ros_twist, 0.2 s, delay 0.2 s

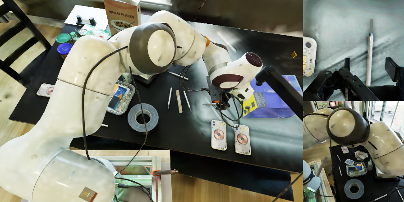R 366 -571 33, -3 0 -100, 100 3 -3, 61. Camera -10 -188 809, 44 -3 -90, 0 -100 4

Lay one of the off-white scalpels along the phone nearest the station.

twist: {linear: {x: -0.001, y: 0.000, z: -0.025}, angular: {x: 0.01, y: -0.01, z: 0.01}}
gripper: {position: 0.060}
